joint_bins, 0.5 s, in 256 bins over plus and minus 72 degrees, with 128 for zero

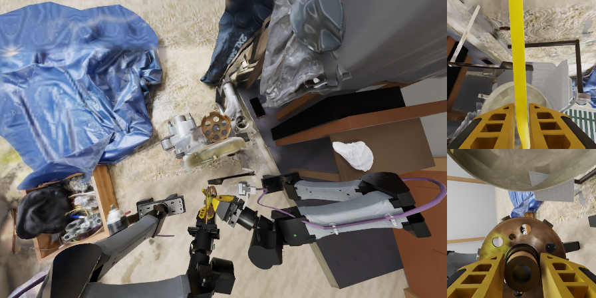R joints 102 68 42 -5 45 104, 47 37 410, 57 74 -37, -10 -38 -92, 31. L joints -121 80 57 -74 -43 65, -2 80 343, 64 -26 -72, 21 96 -17, 10. Camera 178 33 855, 8 -10 -99, -18 -98 9

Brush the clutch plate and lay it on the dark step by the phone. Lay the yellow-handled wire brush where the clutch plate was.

129 128 128 127 128 129 0 121 143 130 133 129 118 0
